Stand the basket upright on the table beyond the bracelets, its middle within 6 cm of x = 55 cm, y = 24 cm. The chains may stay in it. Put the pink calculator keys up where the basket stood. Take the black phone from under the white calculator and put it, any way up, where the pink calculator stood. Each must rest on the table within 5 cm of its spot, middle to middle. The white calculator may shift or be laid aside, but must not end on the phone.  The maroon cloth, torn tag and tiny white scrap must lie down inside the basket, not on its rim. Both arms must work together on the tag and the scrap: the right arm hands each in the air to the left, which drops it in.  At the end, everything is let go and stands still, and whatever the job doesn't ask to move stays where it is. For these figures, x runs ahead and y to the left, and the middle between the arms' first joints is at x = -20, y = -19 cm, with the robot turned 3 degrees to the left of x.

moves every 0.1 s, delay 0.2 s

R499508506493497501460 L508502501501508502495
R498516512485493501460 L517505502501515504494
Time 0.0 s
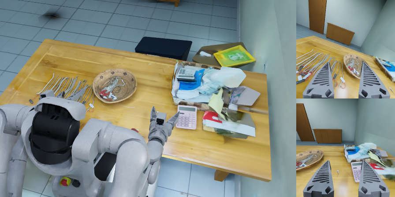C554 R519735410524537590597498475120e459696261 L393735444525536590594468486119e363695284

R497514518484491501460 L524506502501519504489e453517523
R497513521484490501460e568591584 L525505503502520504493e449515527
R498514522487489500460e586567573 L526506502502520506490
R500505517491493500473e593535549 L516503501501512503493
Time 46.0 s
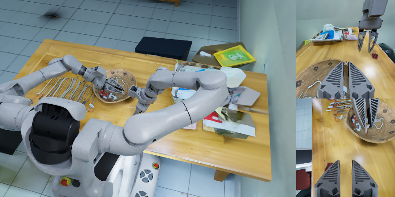C554 R477771427469594513544502590049e553652365 L456760462581558487479507402017e334687410

R495508472494505487500 L484519525499494507500
R496507476495504489500 L486520520498494507500
R496507478495504489500 L488522518498493507500
R496507477495505488500 L488526517498492509500
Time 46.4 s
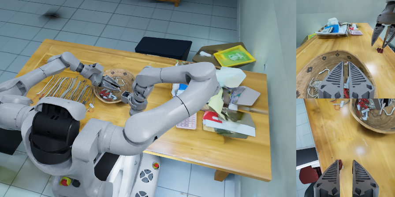C554 R475774416485599507553502585052e547652376 L449766472577563490485504401017e336687413

R496506481496504490500e475504526 L489524514498493508500
R497504492498501495500e487505513 L495510508499497504516
R499502498 L499502503500499501516
L500499501500500500510
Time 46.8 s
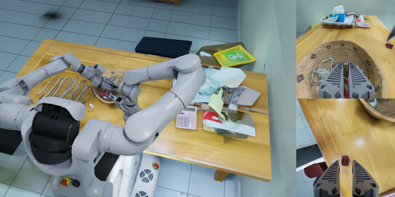C554 R473777408499600501559500581052e539652386 L445775478571570496494500400020e338687414

hold
hold
hold
hold
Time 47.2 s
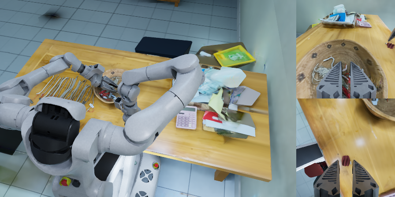C554 R473777407499600500559500581052e538653387 L445776479571571496494500400031e338686415

L500485499
L500470499
L499461500
L499475500
L494480491500501499500
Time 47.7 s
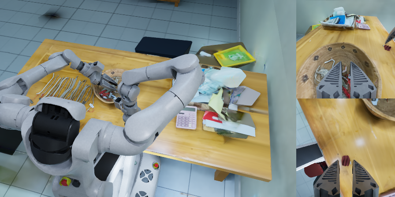C554 R473777408500600500559500581052e538653387 L445768478571571496494500400031e337684414

L489477480500502497500
L485476476499503497500
L482486472499504497500
L481490469499504496500
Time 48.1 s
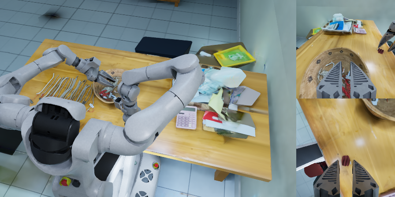C554 R473777408500600500559500581052e538653387 L443758474573569495492501400031e331680411

L480495468499503496500
L486499478499502498500
L488500482499502498500
L490496483500502497500
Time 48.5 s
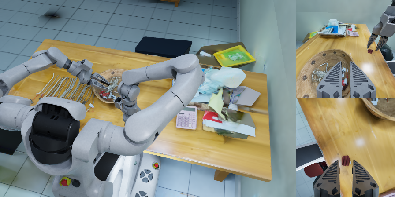C554 R473777408500600500559500581052e538653387 L436753463576565491487500401031e323675404

L490497483500502498500
L492498487499502499500
L494498490
L496497491500501498500
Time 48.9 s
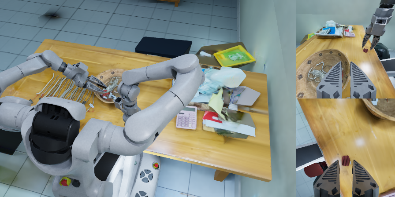C554 R473777408500600500559500581052e538653387 L432752457577562488484501401031e319672400

L497498493
L497499494
L498498495
L498498495500501499500e498504495
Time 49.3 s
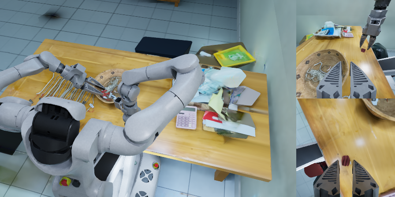C554 R473777408500600500559500581052e538653387 L430751454578561487483501401031e318671398

L498498495e498506495
L498504492
L499504494
L499501498
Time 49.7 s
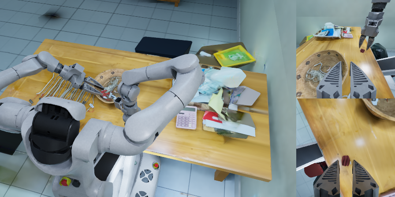C554 R473777408500600500559500581052e538653387 L429750453578560487482501402031e317671396

hold
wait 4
R500507500
R499515499500498500500
R500517501
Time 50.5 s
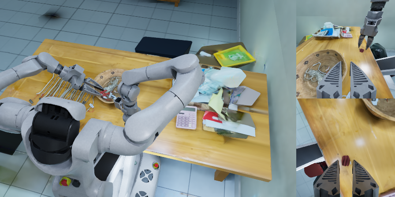C554 R473778407500600500559500581052e537654387 L429750452578561486482501402031e317671396

R500517498
R500513499
R500510499
R501507500
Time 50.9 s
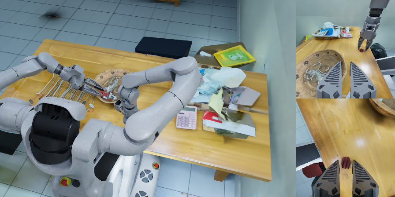C554 R473783407500600500557500582052e537657387 L429750452578561486482501402031e317671396

R501506500
R501504501500499500495
R501503501500499500495
R501502500500500500494
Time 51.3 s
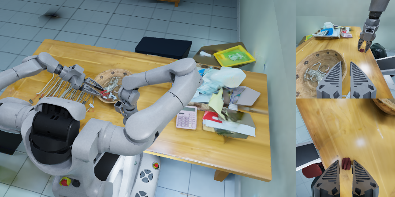C554 R473785407500600500557500582050e537658387 L429750452578561486482501402031e317671396

R502501500500500500494
R502501500500500500494
R501501500500500500494
R501501500500500500494
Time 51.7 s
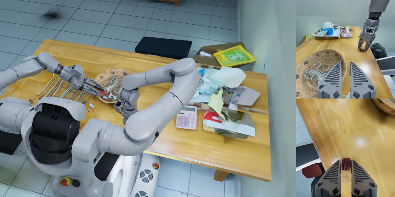C554 R473785407499600500557500582040e536658388 L429750452578561486482501402031e317671396

R500500500500500500494
R500500500500500500494
R500500500500500500495
R500500500500500500495
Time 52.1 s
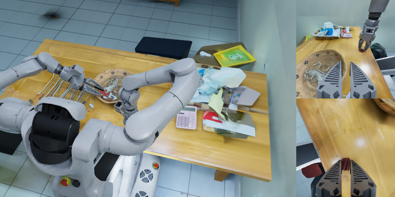C554 R473785407499600500556500583033e536658388 L429750452578561486482501402031e317671396

R497480512500500500507
R494460523
R491456540502499501500
R490464547503499502500e489485508
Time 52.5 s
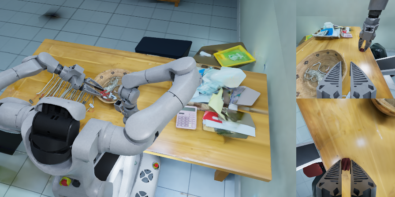C554 R472778411499600499557501582033e535656389 L429750452578561486482501402031e317671396

R491477546504500502500e490494507
R492487539503500503500
R491491536503499503500
R494495521
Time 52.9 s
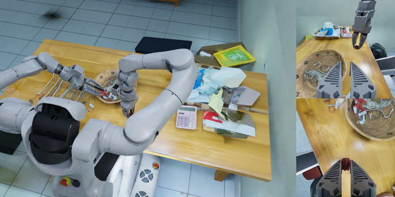C554 R468769426496600503556500583033e532651391 L429750452578561486482501402031e317671396

R493495521501500502500
R491493530502499503500e489493507
R490492535502499503500e487492508
R492492526
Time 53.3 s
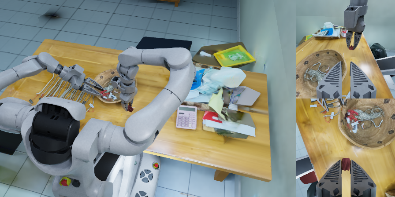C554 R466767437492600505556500583033e529651393 L429750452578561486482501402031e317671396

R492494526502500502500
R489493533503500503500
R487493537503500504500
R490495523502500503500
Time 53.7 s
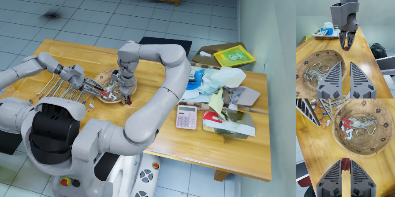C554 R464765448489599507556500583033e525649396 L429750452578561486482501402031e317671396

R490498523502500503500
R488500531502499503500
R487500536502499503500
R491501522
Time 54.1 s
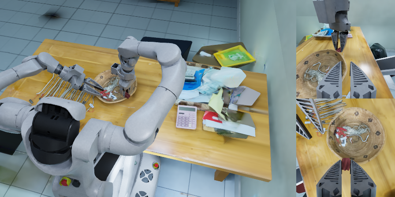C554 R461763460485598510556500583033e521651398 L429750452578561486482501402031e317671396

R492507521501500502500
R491513527502500502500
R489516532502499503500
R491511518
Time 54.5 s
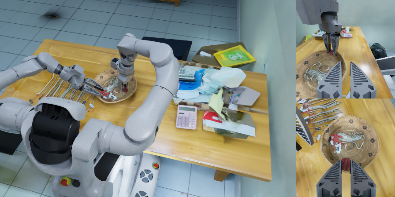C554 R458764471482598512555500583033e515654401 L429750452578561486482501402031e317671396

R492514518
R492519524501500501500
R489523527502500502500
R490516516
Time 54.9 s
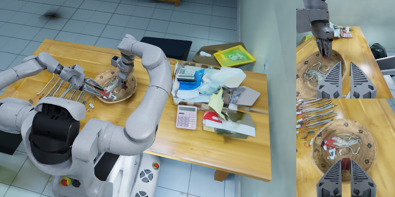C554 R455770481480597514555500584033e508660403 L429750452578561486482501402031e317671396

R493515504
R497517500
R499513499499500500518
R498505499499500500518
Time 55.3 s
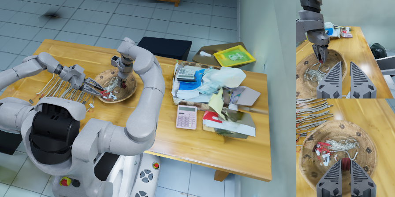C554 R453777487479596515555499583033e500667403 L429750452578561486482501402031e317671396

R498501500500499500511
hold
hold
hold
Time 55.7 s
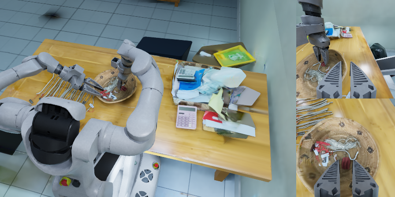C554 R453778487478597514555500584050e500668403 L429750452578561486482501402031e317671396

hold
R501483491
R503465483
R507451485e536469496
R509450486e532474494
R510472491
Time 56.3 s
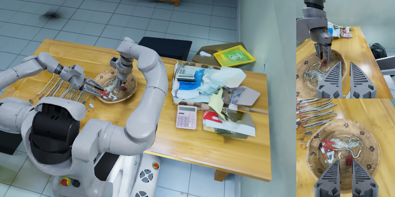C554 R452768481478597514554500584050e506662403 L429750452578561486482501402031e317671396

R505488499
R500496501
R499496501
R498496502
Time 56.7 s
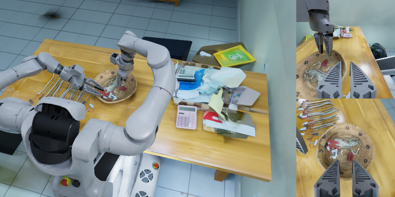C554 R455762479479597514554500584050e512657402 L429750452578561486482501402031e317671396

R498496502
R499497501
R499498500
hold
hold
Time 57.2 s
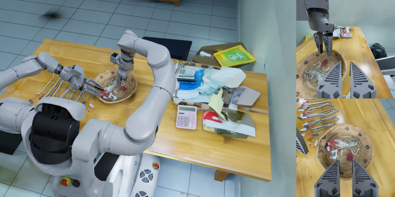C554 R455761479479597514554500584050e513657401 L429750452578561486482501402031e317671396

hold
R505500486500500500495
R511500472500500500495
R515500466500500500494
R516501466500501500494
R516501466500501500494
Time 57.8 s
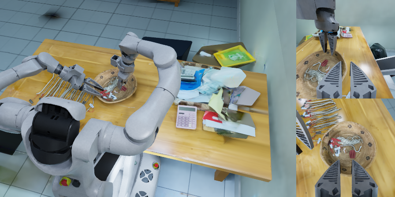C554 R457761472478597514554500584044e519656399 L429750452578561486482501402031e317671396

R515502466499500499494
R515503467499500499494
R515506467499500498494
R516507466498500497494
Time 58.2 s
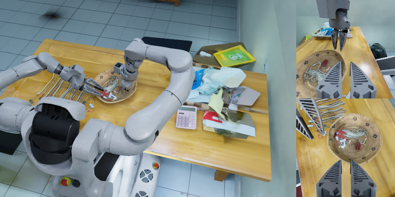C554 R463762456479597514555500584031e531655392 L429750452578561486482501402031e317671396

R516510465497500496494
R516512466497500496494
R516513466497500496494
R515513466497501496494
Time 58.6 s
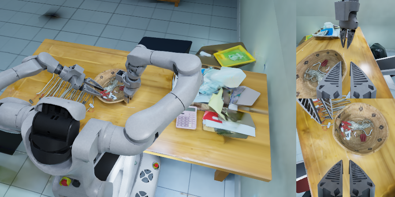C554 R468764445483598512555499584022e537655388 L429750452578561486482501402031e317671396

R515513465496501495494
R515514465496500495495
R515514466497500496500
R515513465497500496500e506494493
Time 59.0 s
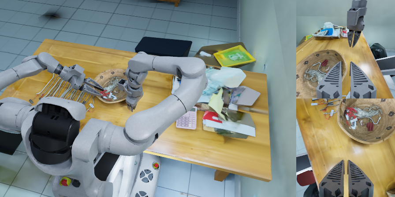C554 R473769432489599508555499583012e540656384 L429750452578561486482501402031e317671396

R513512467496500496500e504492496
R506505485
R505505486499500498506
R506507484499500498506
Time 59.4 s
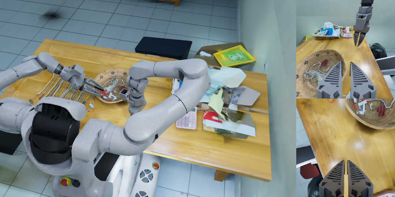C554 R479773419495600503555500583011e542655382 L429750452578561486482501402031e317671396

R506507485499500498500
R505506486e501494499
R504505488498500499500e500492500
R501501494
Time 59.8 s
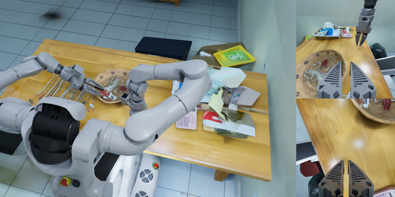C554 R481775413498600502555499583016e543655381 L429750452578561486482501402031e317671396

R501502493
R502503493
R503503494499501499500
R503504494e498496502
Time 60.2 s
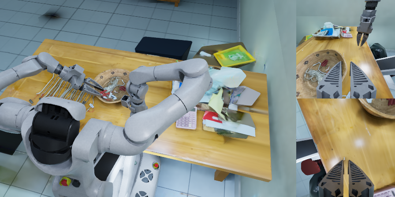C554 R482776410498600501555500584016e543653381 L429750452578561486482501402031e317671396

R502504494
R500501497
R500501498
R501502499
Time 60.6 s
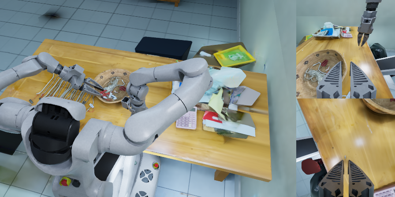C554 R483777408499600500556500583016e543652381 L429750452578561486482501402031e317671396

R501502499
R501502499
R500501499
hold
hold
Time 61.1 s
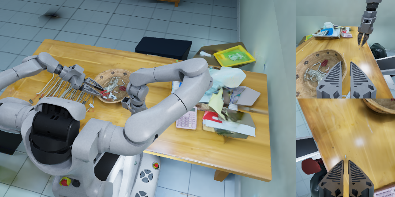C554 R483777408499600500556500583016e543653381 L429750452578561486482501402031e317671396

R499507500
R498512500
R499511500
R499510500
R500510500
R500510500
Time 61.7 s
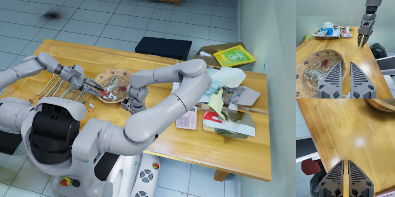C554 R482780408499600500556500583016e543654381 L429750452578561486482501402031e317671396

R500506500
R500505500
R500506501
R500506501
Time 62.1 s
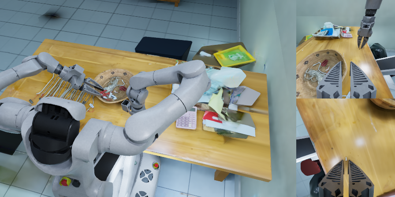C554 R482783408499600500556501583016e543656381 L429750452578561486482501402031e317671396

R500505500
R501504500
R501503501
R500503501
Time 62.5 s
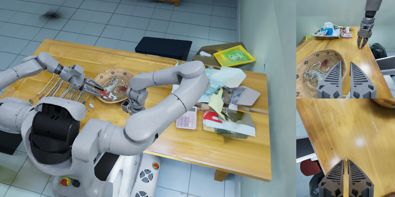C554 R482785408499600500556501583016e542657382 L429750452578561486482501402031e317671396

R500504500
R500504500
R500502500
hold
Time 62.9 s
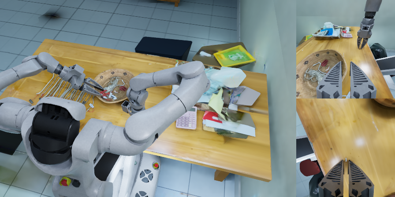C554 R482785408499600500556500583016e542657382 L429750452578561486482501402031e317671396

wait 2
R500501501500500499495
R500501501500500499495
R500500500500500500495
R500500500500500500495
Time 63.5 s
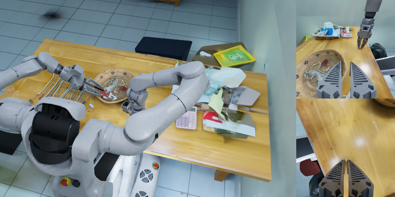C554 R482785408499600500556500583010e542657382 L429750452578561486482501402031e317671396

R500500500500500500495
hold
hold
R500500500500500500512
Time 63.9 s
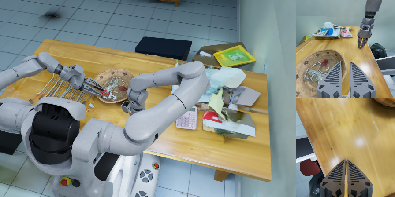C554 R482785408499600500556500583005e542657382 L429750452578561486482501402031e317671396

R500500500500500500512
R500500500500500500510
hold
hold
hold
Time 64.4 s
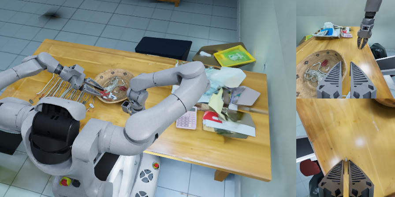C554 R482785408499600500556500583016e542657382 L429750452578561486482501402031e317671396

hold
hold
R500501500500500499500
R500502500
R499502499
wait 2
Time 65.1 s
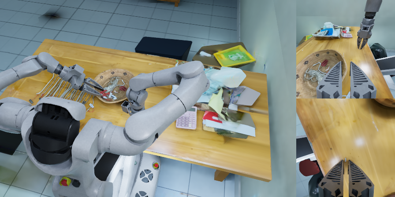C554 R482785408500600500556500583016e542657382 L429750452578561486482501402031e317671396

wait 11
R500501499500500500495
R500501499500500500495
R500501499500500500495
R500501499500500500495
R500501500500500500495
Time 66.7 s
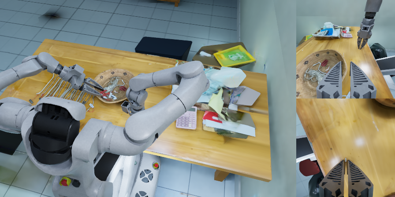C554 R482786408500600500556500583010e542657382 L429750452578561486482501402031e317671396

hold
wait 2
R501500501500500500509
hold
hold
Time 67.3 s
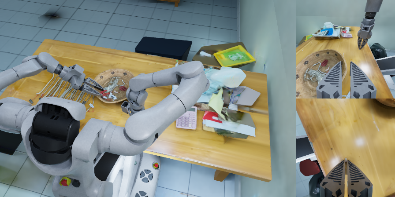C554 R482786408500600500556500583005e542658382 L429750452578561486482501402031e317671396

hold
R501498501
R501495501
R501496501
R500497500
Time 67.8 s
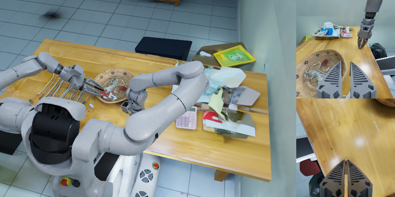C554 R482786408500600500556500583005e542658382 L429750452578561486482501402031e317671396

R500498499
R500498499
R500498500
R500498500
R499498500
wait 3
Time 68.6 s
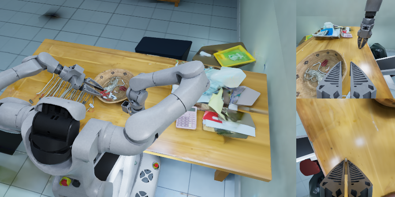C554 R482785408500600500556500583005e542657382 L429750452578561486482501402031e317671396

hold
R498487507501498503500 L514503497499501499500
R497474515503497507500 L527506495499503499500
R501475518504497506500 L526504496
R500483524506496509500 L528502496500503498495
R498487532508494513500 L533506494500503499495
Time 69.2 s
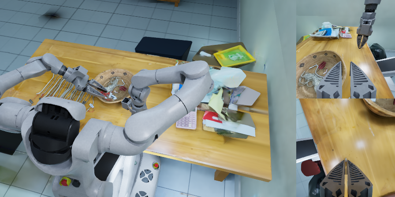C554 R481778411493600502553502585005e546654377 L436752451578560484480500402031e320676399

R497491523505497510500 L526503497500502499495
R498492521505496510500 L527501498501502499495
R497491529507494513500 L532505496501503499495
R499492523505497510500e511510478 L526503497
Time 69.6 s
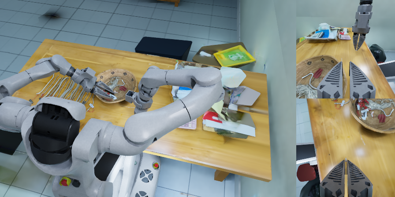C554 R479774420479597508546502589005e552654368 L445754448579559481476500403025e324681402

R499493523505497509500e508512481 L525502498500502499500
R497494522505495511500 L525505498500502500500
R498494522505496511500 L526503497500503499500
R501499512502498506500 L516501500
